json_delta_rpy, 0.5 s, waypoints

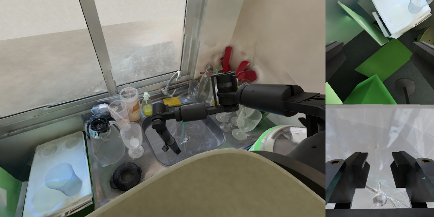R 460 -338 -87, 5 -34 -94, 99 12 0, 26. L 458 426 410, 28 -1 -96, -64 -75 -18, 78. Base. Head -32 46. Camera 107 -31 730, 59 -37 -72, -52 -85 1

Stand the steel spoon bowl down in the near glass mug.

{"right": {"position": {"x": -1.7, "y": -1.0, "z": 1.1}, "rotation": {"roll": 0.0, "pitch": 0.0, "yaw": -0.3}, "grip": 0.00}, "left": {"position": {"x": 0.4, "y": -0.2, "z": 0.3}, "rotation": {"roll": -0.2, "pitch": 0.3, "yaw": 0.3}}, "head": {"pan": 0.2, "tilt": 0.0}}
